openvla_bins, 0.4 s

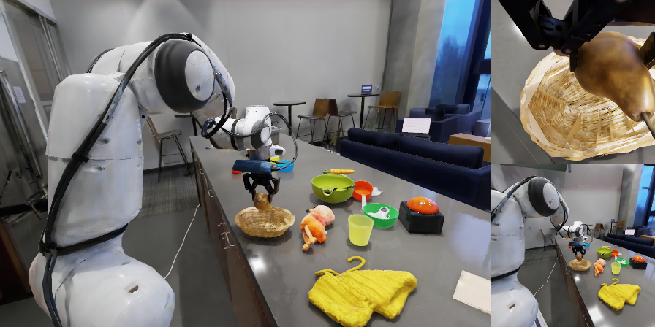R 63 136 906, 7 95 32, 89 9 -45, 63. Camera 552, -7 -94 -32

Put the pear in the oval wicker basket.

129 128 128 128 128 128 66
